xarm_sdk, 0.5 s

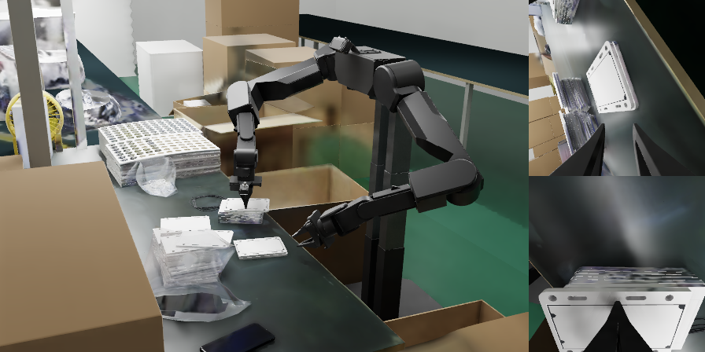R 412 -15 59, 1 0 -100, 92 -38 1, 0. L 352 275 55, 60 -58 -55, -39 39 -83, 28. Camera 1004 1740 836, -33 -88 -34, -94 35 0
right.set_servo_cartesian([411.8, -15.2, 58.5, 179.6, -0.2, 67.5])
right.set_gripper_position(0)
left.set_servo_cartesian([352.4, 274.8, 55.2, -123.6, 0.4, -134.2])
left.set_gripper_position(234)

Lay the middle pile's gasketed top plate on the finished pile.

right.set_servo_cartesian([433.4, -37.0, 87.5, 180.2, -0.5, 68.0])
left.set_servo_cartesian([337.5, 192.0, 72.7, -117.4, -0.3, -139.4])
left.set_gripper_position(244)
